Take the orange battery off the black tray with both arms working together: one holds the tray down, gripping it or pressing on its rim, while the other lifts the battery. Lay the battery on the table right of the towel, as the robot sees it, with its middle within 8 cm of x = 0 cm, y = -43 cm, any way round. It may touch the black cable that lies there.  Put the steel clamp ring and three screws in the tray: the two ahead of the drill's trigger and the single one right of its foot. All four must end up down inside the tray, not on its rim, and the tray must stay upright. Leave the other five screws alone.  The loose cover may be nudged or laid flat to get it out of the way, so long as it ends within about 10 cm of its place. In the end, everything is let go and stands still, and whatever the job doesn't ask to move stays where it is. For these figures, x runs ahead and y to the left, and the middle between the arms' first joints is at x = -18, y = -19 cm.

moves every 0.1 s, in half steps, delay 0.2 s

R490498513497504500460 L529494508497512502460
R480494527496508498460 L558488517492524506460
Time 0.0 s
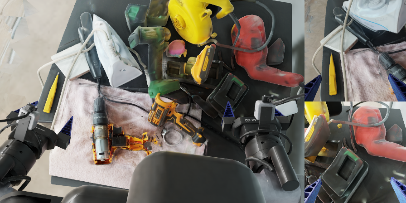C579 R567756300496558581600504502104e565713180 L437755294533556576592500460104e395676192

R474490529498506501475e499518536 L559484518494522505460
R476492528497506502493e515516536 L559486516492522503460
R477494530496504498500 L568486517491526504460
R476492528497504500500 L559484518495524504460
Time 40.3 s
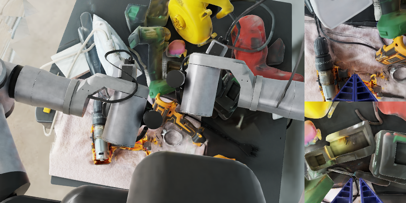C579 R536757311515594530589500454012e586673274 L487752294498597523600504492003e426671290

R488500457 L502492516503520498499
R489500458496500501500e502516493 L504494515503520498499
R484500442494502502500 L506494521504532495499
R482502456495500504500 L502494516503520498499
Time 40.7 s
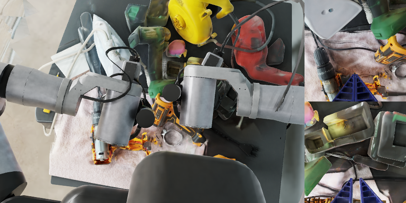C579 R534757303515595527589500453012e586674274 L487751296503597525597503475003e423669289

R486500458495498504500 L505496516503520498499
R481498442492500503500 L510496520505532496499
R486500458 L503496518505518496499
R485500456496498501500 L506496515505518496499
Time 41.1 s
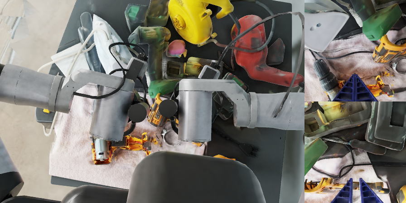C579 R529756292511597523589500454012e585676273 L489751300512596525589501455003e419666288

R483500440494500502500e489498506 L512496519505532496499
R485502456494498502500e492490509 L505498516503520498499
R487502460496498501500 L506498515503518498499
R481502444494500502500 L514498515502532496499
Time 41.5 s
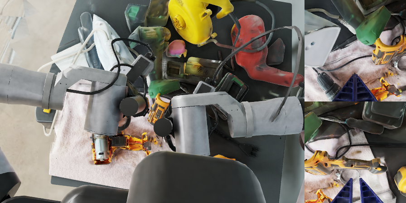C579 R526756283510598520589500454012e584677273 L490751303517595525581501442003e417664287

R486502458 L507496512503520498499
R494510475496502501500 L523500528e514514505
R495518474496506501500e492498503 L549502538503500498499e536526515
R493524470496506501500e491500504 L562502543504500495499
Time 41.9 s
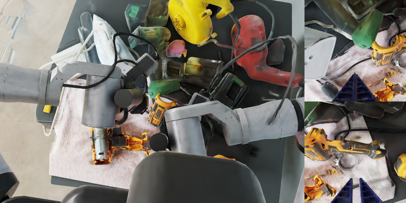C579 R522758275509598516588500452012e581678274 L495751307522594524572501431003e419665288

R497514482 L536500528
R498514491498508501500 L542500526504500495499
R499520496498514501500 L557504532504502495499
R498526494498514501500 L568504537505502496499
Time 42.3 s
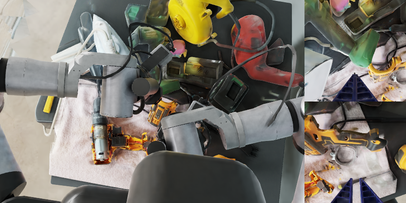C579 R521760272508599515586500449012e580679274 L503752312524594525572500431003e426668290

R499518496498510501500 L540500527
R503518498497510500500e498498501 L542500526503500498499
R501522502498514501500e498500501 L555504534505502496499
R504524502497516500500 L568502537506502495499
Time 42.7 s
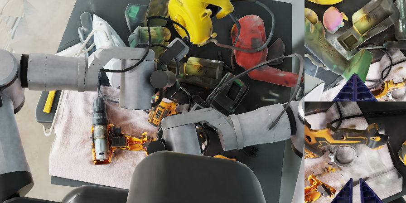C579 R521764271508599513581501441012e580682273 L513754317526593527572500430003e434671292

R503516500497510500500 L540500527
R503516500498510501500 L539512526
R501522502498514501500 L550524530503500498499
R504526502497516500500 L558528531504502495499e554532492
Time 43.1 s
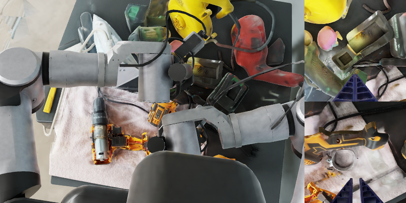C579 R521768272509599511574501433012e580683272 L525757323529591529571500429003e445674293

R503516500498510501500 L531516522e530522493
R503516500498510501500 L518534514
R504522502497514500500 L519554516
R504524505497516500500 L518564511
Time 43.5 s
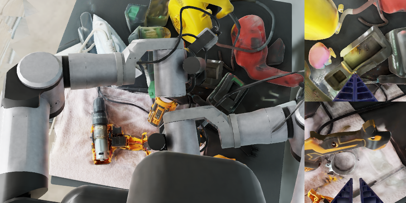C579 R521771272508599509569501428012e580685271 L532761327531590530570500429003e452679292

R501516502500510500500 L508542511
R501514502500508500500 L507534510
R501514502498508501500 L507534510
R503514500498508501500 L506532505
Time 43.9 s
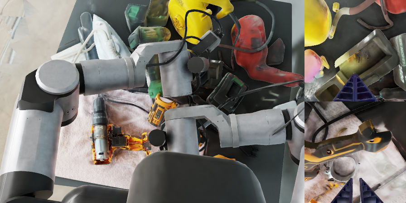C579 R521775273509599508563501422012e580687270 L535772329531590530570500429003e457684289

R503510500500506500500 L505526506
R504508502500506500500 L505520504
R503508500 L502516503
R503508500499504498500 L504514505
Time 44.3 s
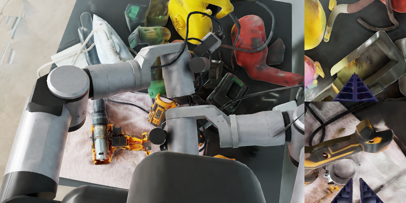C579 R521777273509599507559501419012e580688269 L536778330531590530570500429003e461686287

R503506500 L502512503
R502504499e502510493 L501510502
R502504499498502501500e504510492 L503508500
R500504500 L504508502
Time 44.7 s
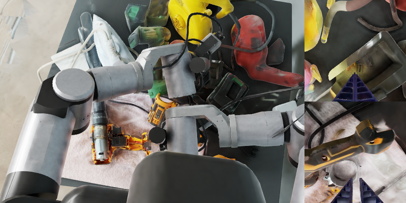C579 R521778273509599507558500419012e580689268 L537780330530590530570500429003e463688286

R504504502500504500500 L504508502
R506504501 L501504502
R504502502
R504502502
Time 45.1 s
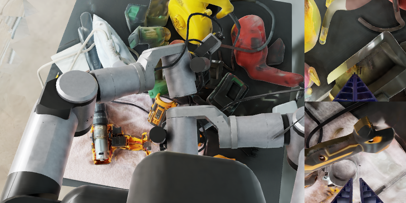C579 R521778273508599506557501418012e581690268 L537782330530590530570500429003e464688286

R504502502
R504502502
hold
hold
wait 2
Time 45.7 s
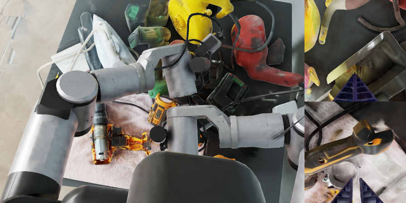C579 R521779273509599506556500417012e581690267 L537782330530590530570500429003e464688286

R502506499
R502510499
R503510500
R503510500
R502512499
R502512499
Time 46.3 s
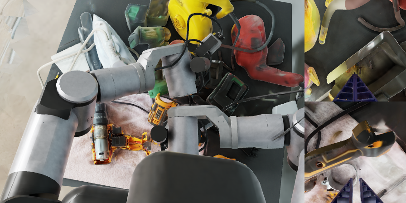C579 R522781274509599506556501417012e581691267 L537782330530590530570500429003e464688286

R499512498
R499512498
R500510497
R499510498
